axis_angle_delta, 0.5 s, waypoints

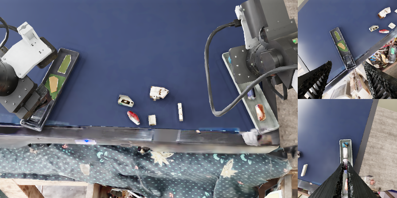R 496 -133 187, 52 10 -85, 22 -97 2, 10. L 431 277 218, 39 -25 -88, -70 -70 -11, 80. Camera -15 21 940, 50 5 -87, 1 -100 -5

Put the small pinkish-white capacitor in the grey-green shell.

right position: 0.2 -0.9 -1.6; rotation: -0.01 0.75 0.66 7.0; gripper: 0.6
left position: -0.2 -0.5 1.1; rotation: -0.32 -0.13 0.94 11.0; gripper: 8.4
